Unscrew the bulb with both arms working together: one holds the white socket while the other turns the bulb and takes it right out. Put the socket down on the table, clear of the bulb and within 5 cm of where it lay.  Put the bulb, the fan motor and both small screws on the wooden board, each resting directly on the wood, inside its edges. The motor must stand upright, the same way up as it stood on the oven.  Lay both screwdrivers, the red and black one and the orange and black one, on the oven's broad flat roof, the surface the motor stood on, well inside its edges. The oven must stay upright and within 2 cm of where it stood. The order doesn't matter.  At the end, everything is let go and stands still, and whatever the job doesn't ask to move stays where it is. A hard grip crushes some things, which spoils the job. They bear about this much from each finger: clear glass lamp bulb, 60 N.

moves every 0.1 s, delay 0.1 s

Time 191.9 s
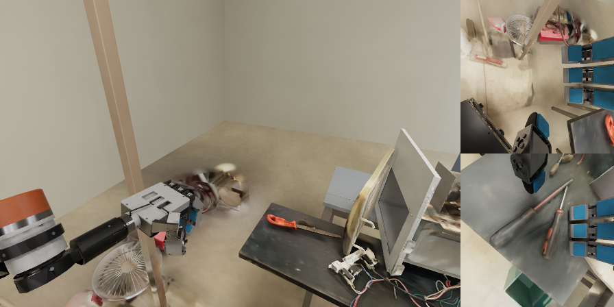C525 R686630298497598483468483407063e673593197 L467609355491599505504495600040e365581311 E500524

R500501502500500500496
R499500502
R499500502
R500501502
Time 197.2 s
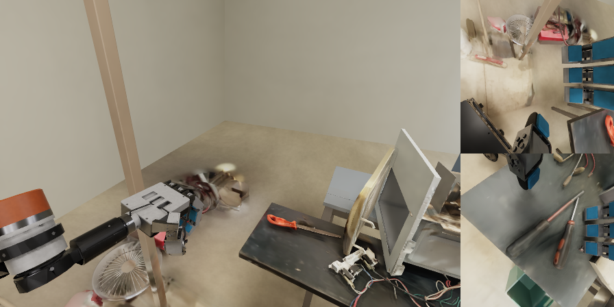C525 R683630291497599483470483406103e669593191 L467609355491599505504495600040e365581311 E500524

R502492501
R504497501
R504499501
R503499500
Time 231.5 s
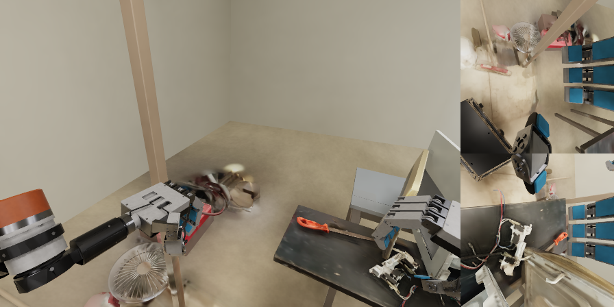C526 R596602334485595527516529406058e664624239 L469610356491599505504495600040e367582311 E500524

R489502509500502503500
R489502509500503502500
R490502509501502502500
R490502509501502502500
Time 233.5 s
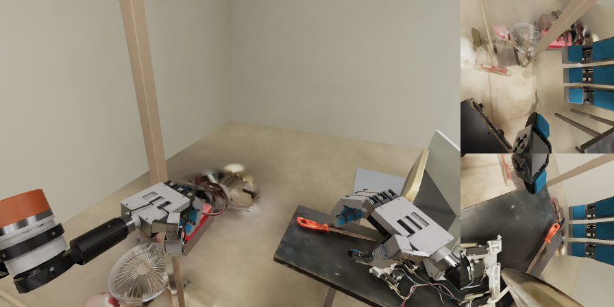C526 R577608355481593532483530406058e661622257 L469610356491599505504495600040e367582311 E500524

R493503507498505501500
R493505510498508500500
R490505509497508500500
R492504508497507501500
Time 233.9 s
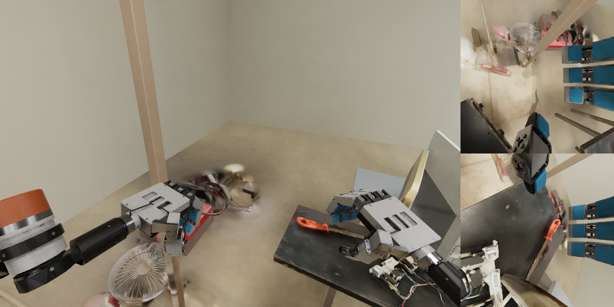C526 R575610359485594532473527407058e656623263 L469610356491599505504495600040e367582311 E500524

R493504508497509501500
R494506510495511499500e467512515
R492505508495509500500
R493505509495511501511
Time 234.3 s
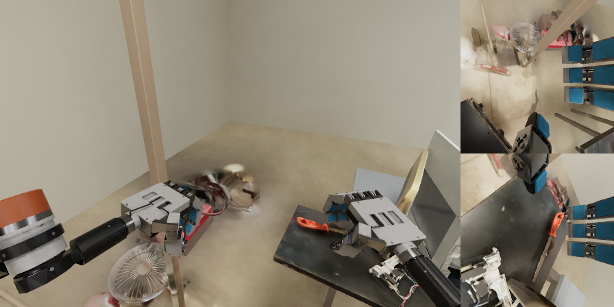C526 R573613363490595528460522411058e645627269 L469610356491599505504495600040e367582311 E500524

R495507510493514499511
R495504506495509500506
R496503506495509501509
R500507510492513500509
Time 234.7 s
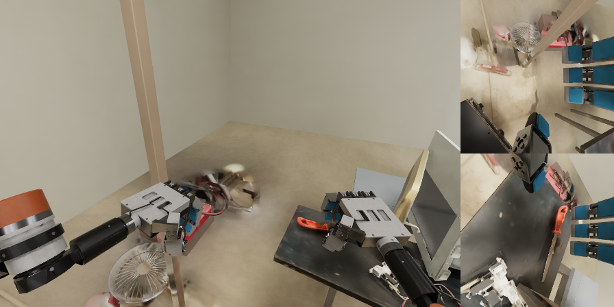C526 R572615367494598521445514418069e631628276 L469610356491599505504495600040e367582311 E500524

R498506510491514500512
R500506509491515500509e460494516
R502506508491514501512e465491515
R503506507491513502509
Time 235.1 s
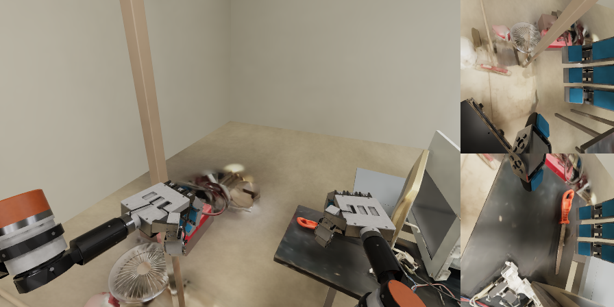C526 R573619371498600508428504431083e616626284 L469610356491599505504495600040e367582311 E500524

R502502505494508501505
R502502505495506501512
R505504505495507501511
R505503505495507501506e497486514
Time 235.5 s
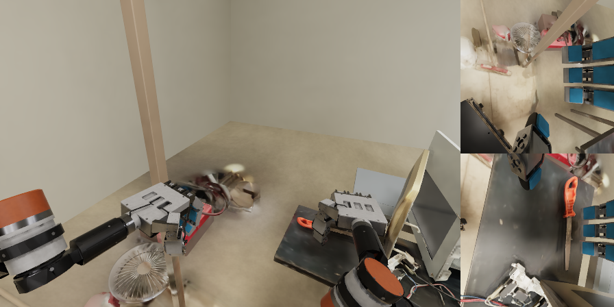C526 R575621373497600498419496441095e608622288 L469610356491599505504495600040e367582311 E500524

R505503504495506501500e500485514
R506500504497504500513
R505501503498503501513
R505502503499502501506
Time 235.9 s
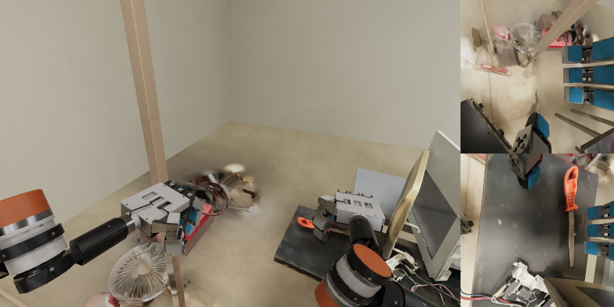C526 R577622375495600493415492448106e607618292 L469610356491599505504495600040e367582311 E500524

R504501502499502500500
R504501502498502500500e504493506
R503501502e506493507
R505500502499501500500
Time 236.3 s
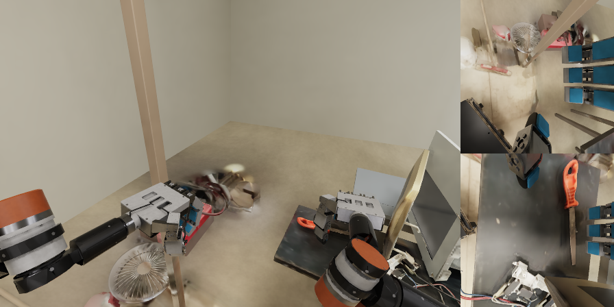C526 R579623375494599490414490450108e608616294 L469610356491599505504495600040e367582311 E500524

R504501502
R503500502499502500500
R502500501
R501500501
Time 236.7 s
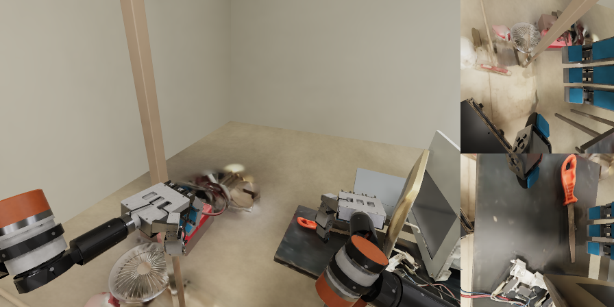C526 R580624376493599489413489452108e608615295 L469610356491599505504495600040e367582311 E500524

R502501501499501501500
R503501501
R502500501e504495504
R502501501500501500500e504495504
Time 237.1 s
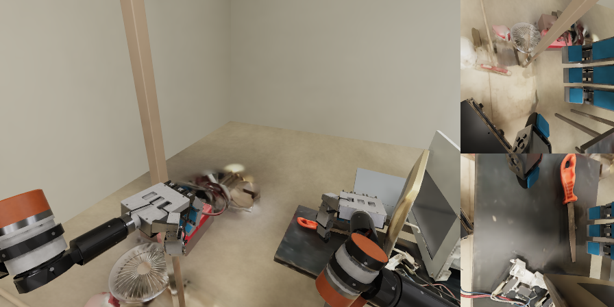C526 R581624376492599488412487453109e608615295 L469610356491599505504495600040e367582311 E500524

R503500502
R502500501499501500500
R502500501
R502500501499501500500
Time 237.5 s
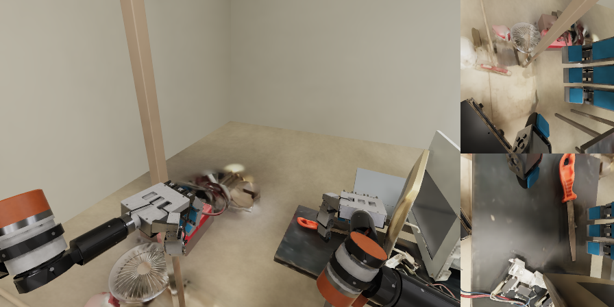C526 R582624377492599488412487455109e609614296 L469610356491599505504495600040e367582311 E500524

R502501501
hold
hold
hold
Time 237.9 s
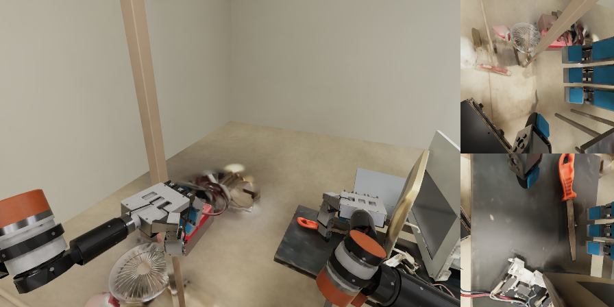C526 R582625377492599487411487456109e609614296 L469610356491599505504495600040e367582311 E500524

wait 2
R502502500
R503504500500501501500
R503504500
R503504500501500501500
R502502500
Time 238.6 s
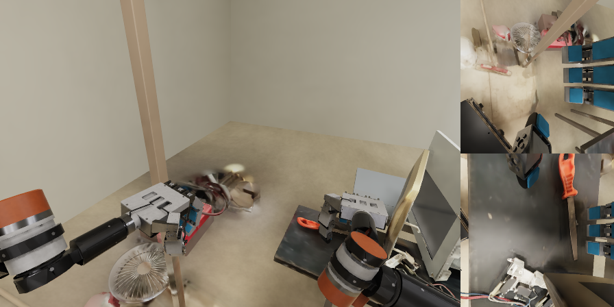C526 R584626377491599487411486456109e610614296 L469610356491599505504495600040e367582311 E500524

R502502499
R502503500
R502503500500500501500
R502502500
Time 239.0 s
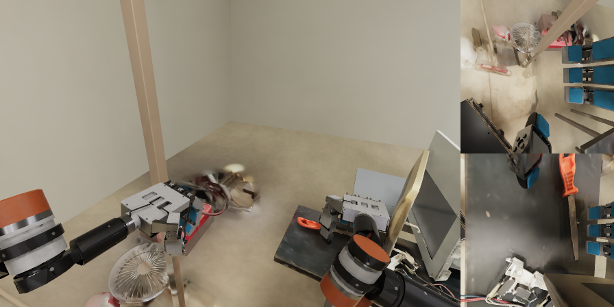C526 R584627377490599488411486456109e611615295 L469610356491599505504495600040e367582311 E500524

R502502500
R501502500
R501502500
R501502499
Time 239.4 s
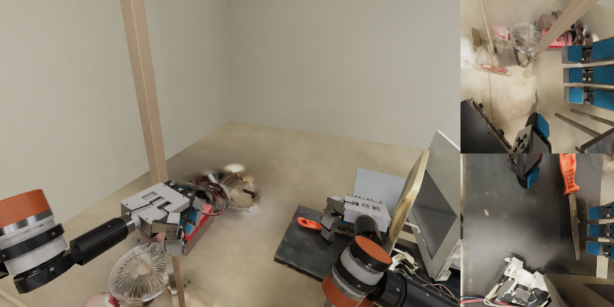C526 R585628377489599488411485456109e612616294 L469610356491599505504495600040e367582311 E500524

R500502499501500501500
R500502500
R501502500
R500501500
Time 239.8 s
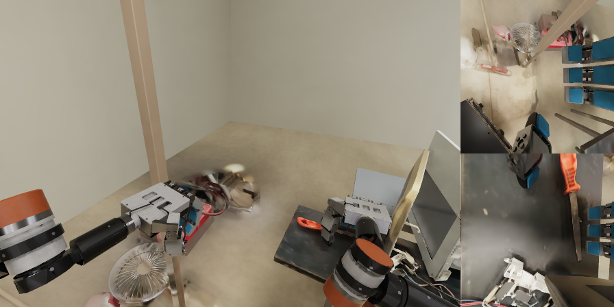C526 R585629377488599489412485456109e613617294 L469610356491599505504495600040e367582311 E500524

R500502500
R500502500
R500502500
R500502500
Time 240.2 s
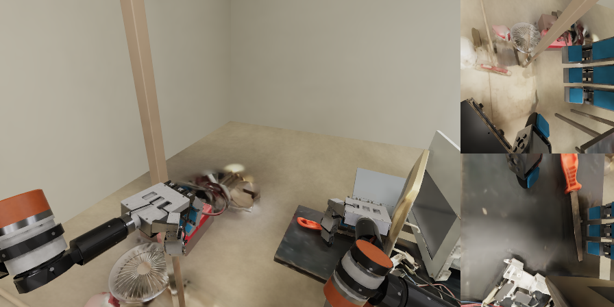C526 R585630377488599489412485456109e613617293 L469610356491599505504495600040e367582311 E500524

hold
Re502496503
Re502496503
hold
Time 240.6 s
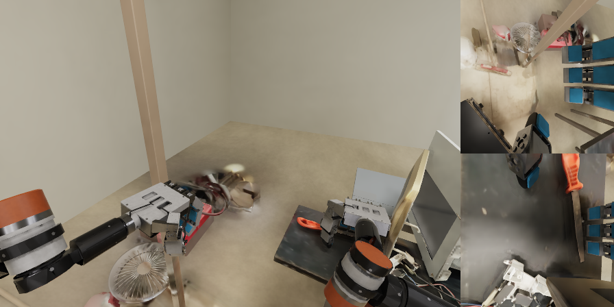C526 R585630377488599489412485456109e614617293 L469610356491599505504495600040e367582311 E500524

hold
hold
hold
hold
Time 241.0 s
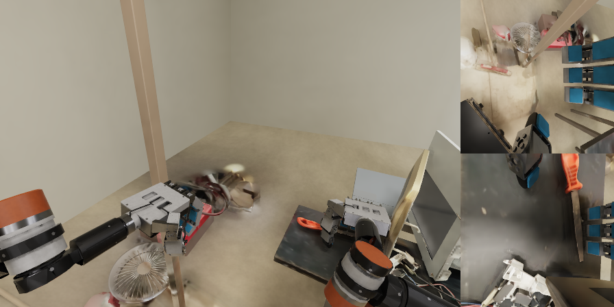C526 R585630377489599489412485456109e614617294 L469610356491599505504495600040e367582311 E500524

hold
R499500500
R498500499
R498500499
R498500499
R497500499
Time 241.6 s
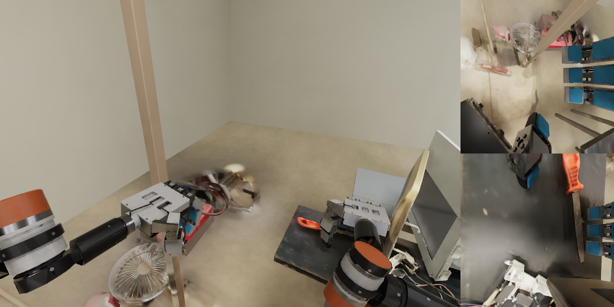C526 R585630377489599489412485456109e613617294 L469610356491599505504495600040e367582311 E500524

R497500500
hold
hold
hold
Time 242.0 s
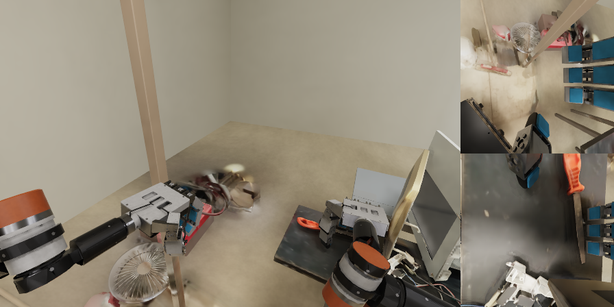C526 R584630377489599489412485456109e613617294 L469610356491599505504495600040e367582311 E500524

hold
R499499498
R498499496
R498499496
R499500497
R499500497
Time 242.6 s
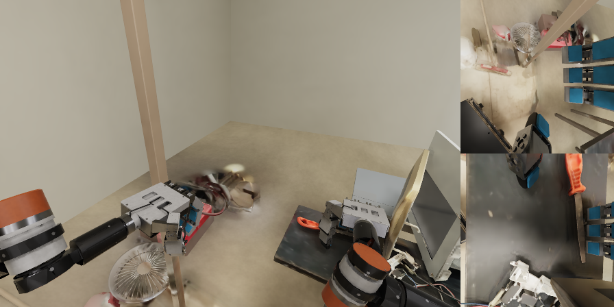C526 R583630375488599489412485456109e612617293 L469610356491599505504495600040e367582311 E500524

R498500497
R498500497
R499500497
R499500498
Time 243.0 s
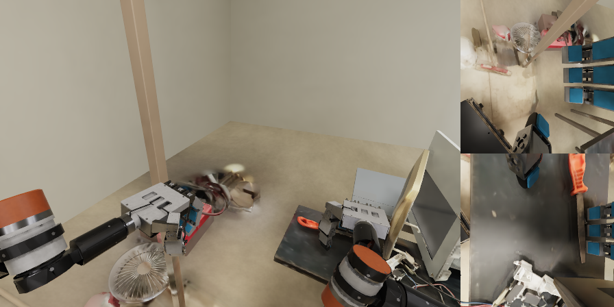C526 R583630374488599489412485456109e612617293 L469610356491599505504495600040e367582311 E500524

R499500498
R499500498
R499500498
R499500498
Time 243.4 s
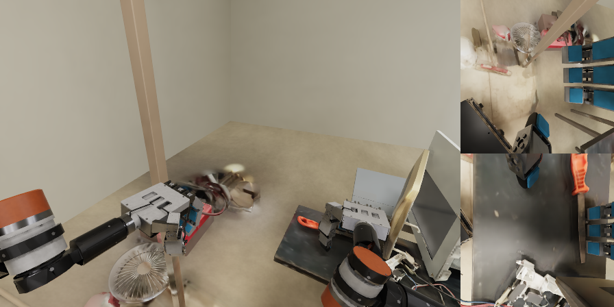C526 R582630373488599489412485456109e612618293 L469610356491599505504495600040e367582311 E500524

R499500498
R499500498e502496503
R499500498e502496503
R500499498
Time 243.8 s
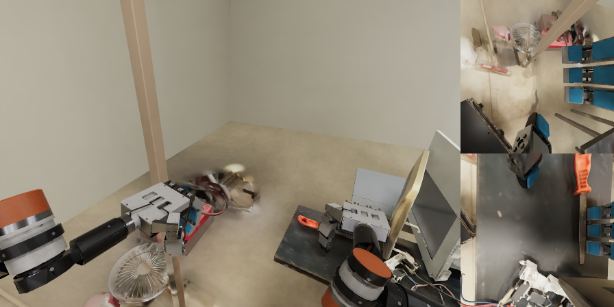C526 R582630373488599489412484456109e612617293 L469610356491599505504495600040e367582311 E500524

R499500498
R499500498
hold
hold
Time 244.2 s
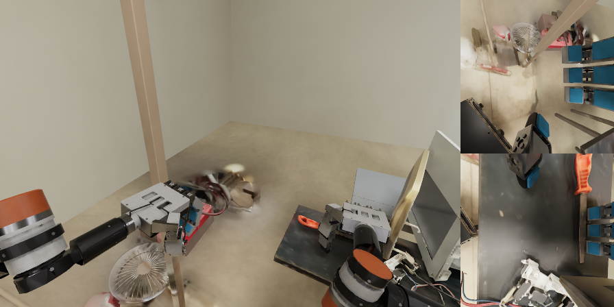C526 R582630372488599489412485456109e612617293 L469610356491599505504495600040e367582311 E500524

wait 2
R500499501
R501497501500501501500
R498497502501502502500
R495498503502502503500
R494499503501502503500
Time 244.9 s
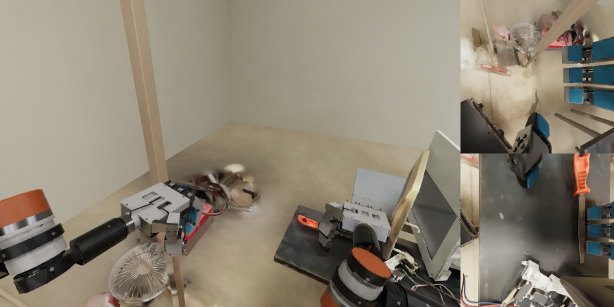C526 R581629372486599490411483457109e611617294 L469610356491599505504495600040e367582311 E500524

R494499503501502502500
R495498503
R496499502501501501500
R496499502501502502500
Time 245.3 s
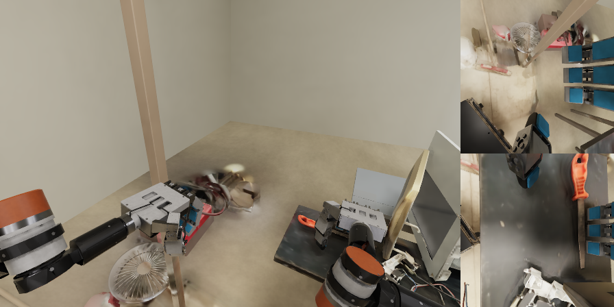C526 R579629374483598492411482459109e609616294 L469610356491599505504495600040e367582311 E500524

R496499502
R497499502500501501500
R497499501501502501500
R497500500e500495504
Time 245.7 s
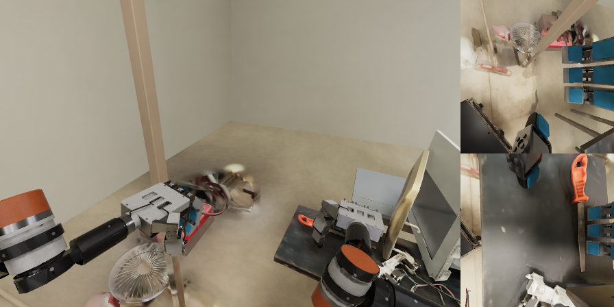C526 R577629374481598493410480461109e608616294 L469610356491599505504495600040e367582311 E500524

R498500500e502495504
R499499500
R498500499500501500500
R498500499
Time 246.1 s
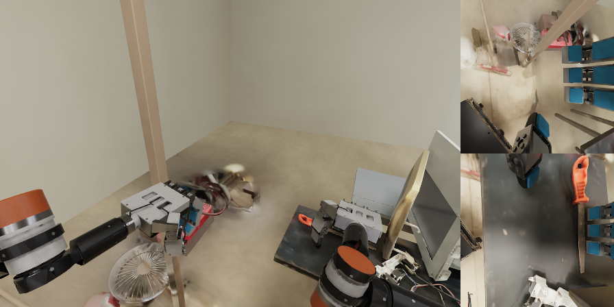C526 R576629374481598494410480462109e607615295 L469610356491599505504495600040e367582311 E500524

R499501499
R500501500499500499500
R500502500
hold
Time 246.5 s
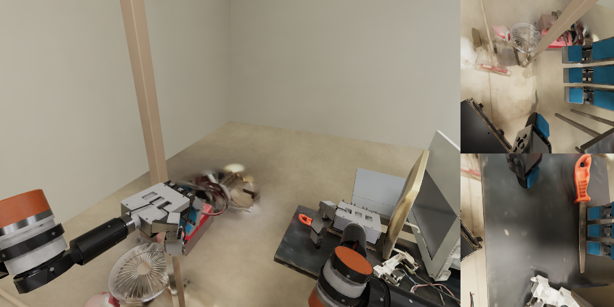C526 R576630374482598493409480463109e607615295 L469610356491599505504495600040e367582311 E500524

R500501500499500499500
R500502501
R500502501499500499500
Re503496503
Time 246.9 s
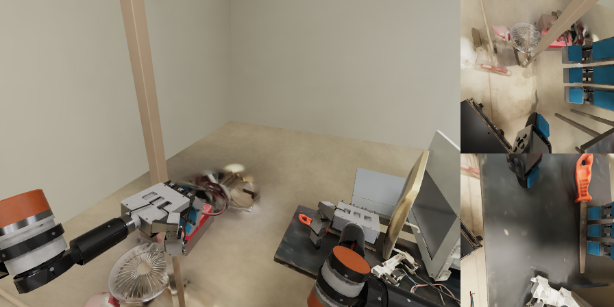C526 R576630374483598492409481463109e606614295 L469610356491599505504495600040e367582311 E500524

R500501500e503496503
R501501500500500498500
R500501500
hold
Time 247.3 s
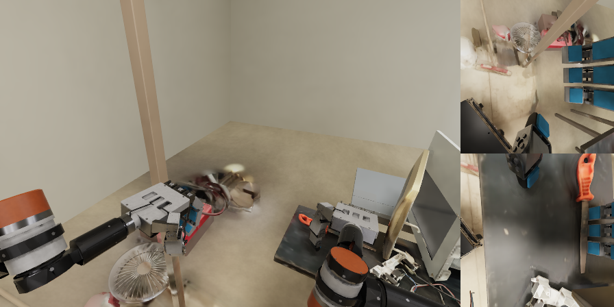C526 R576631374484598492409482463109e607614296 L469610356491599505504495600040e367582311 E500524

hold
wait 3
R501501502
R501501504499499499500
R502500504
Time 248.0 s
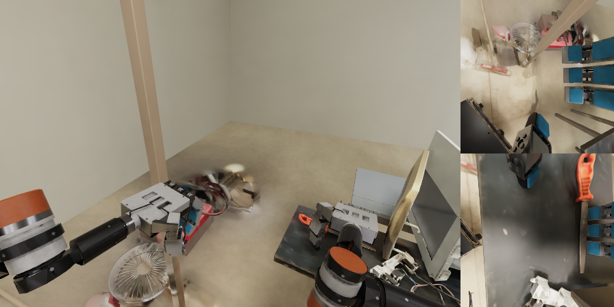C526 R576631374485599491409483463109e607613296 L469610356491599505504495600040e368582311 E500524

R502500504
R502500504
R502500504
R502500504
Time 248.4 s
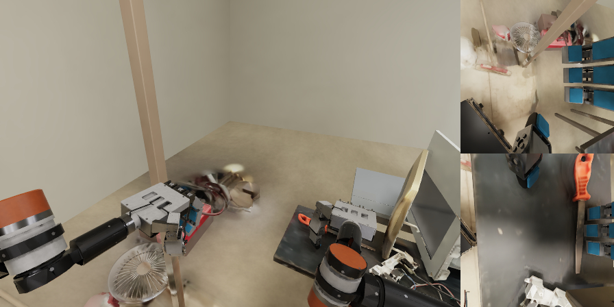C526 R577631376486599491409483462107e607613297 L469610356491599505504495600040e368582311 E500524

R502500504
R502500504
R502500504
R502500504
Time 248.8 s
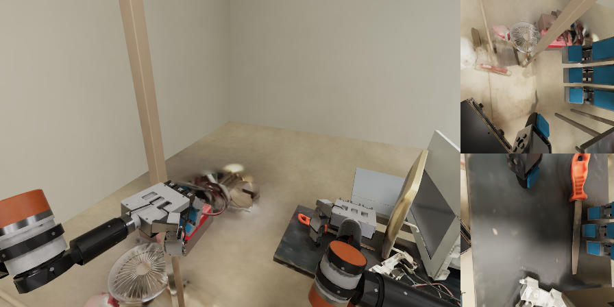C526 R578631378486599491409484462105e607612297 L469610356491599505504495600040e367582311 E500524

R502500504
R501498502
R500495499
R502493500
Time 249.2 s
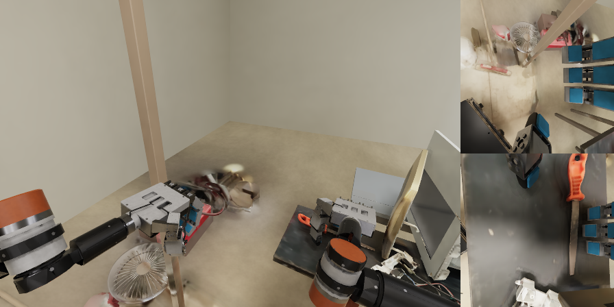C526 R578631379486599491409483462107e608612298 L469610356491599505504495600040e367582311 E500524

R504493501
R504496502
R504498502
R504499501
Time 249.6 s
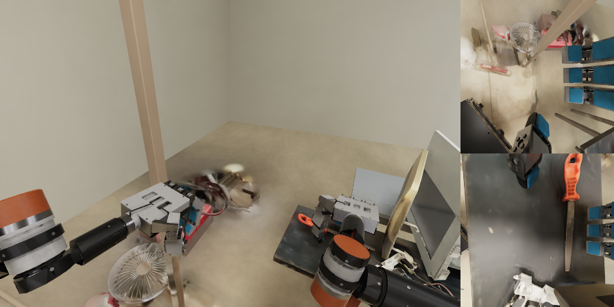C526 R580629379486599491409483462109e609611298 L469610356491599505504495600040e367582311 E500524

R504500501
R503500501
R503500501
R502500501
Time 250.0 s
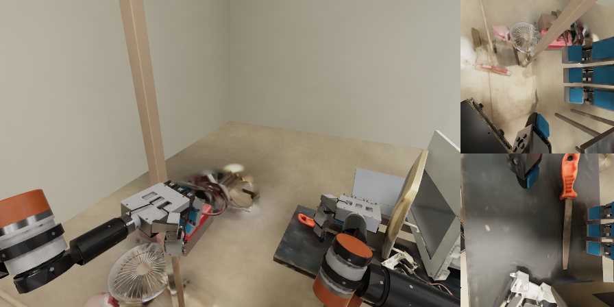C526 R581629380486599491409483462109e610611298 L469610356491599505504495600040e367582311 E500524

R502500501
R502500501
R503500501
R503500501500499500500
